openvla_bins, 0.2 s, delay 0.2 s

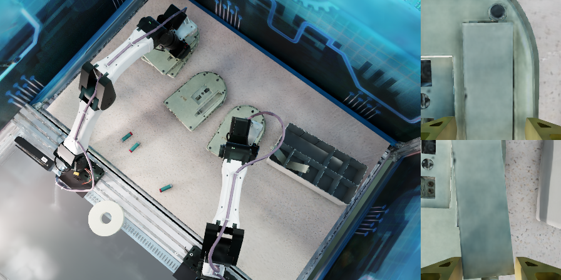R 123 29 1187, 30 -2 95, 88 40 -26, 29. L -112 -344 1299, 26 -4 96, 70 70 -16, 41. Camera 1281, 0 -22 -98

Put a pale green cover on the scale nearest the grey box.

127 131 139 131 125 135 67 123 132 124 126 126 128 112
